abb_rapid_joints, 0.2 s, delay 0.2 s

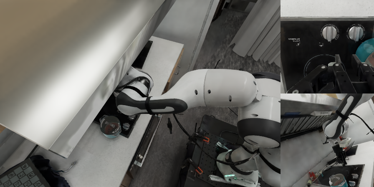R joints 15 22 -15 -97 6 120 -2, 661 31 326, 3 0 -100, -2 100 0, 26. Camera 410 357 1065, 24 -51 -83, -90 -43 0
MoveAbsJ [15.5,21.6,-14.7,-97.5,6.1,120.0,-1.6], vmax, fine, tool0;
g_MoveTo 25.6;

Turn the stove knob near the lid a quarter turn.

MoveAbsJ [13.7,17.3,-15.0,-109.1,7.0,129.1,-5.1], vmax, fine, tool0;
g_MoveTo 24.9;
